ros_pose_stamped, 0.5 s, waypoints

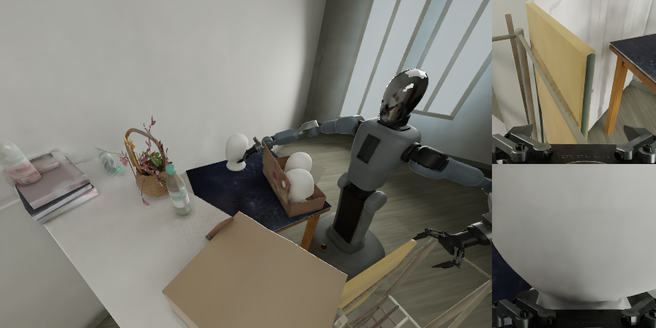R 570 -725 60, 84 -25 -49, -29 -96 0, 98. L 300 446 292, 77 -32 -56, -38 -93 0, 103. Camera 1068 534 1010, -34 -73 -59, -91 42 0
right_pose: {position: {x: 0.5701, y: -0.7250, z: 0.0600}, orientation: {x: 0.853, y: -0.126, z: 0.500, w: 0.074}}
right_gripper: {position: 0.0979}
left_pose: {position: {x: 0.3001, y: 0.4457, z: 0.2916}, orientation: {x: 0.866, y: -0.170, z: 0.460, w: 0.091}}
left_gripper: {position: 0.1032}

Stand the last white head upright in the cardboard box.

right_pose: {position: {x: 0.5471, y: -0.6998, z: 0.1093}, orientation: {x: 0.856, y: -0.113, z: 0.501, w: 0.065}}
right_gripper: {position: 0.0571}
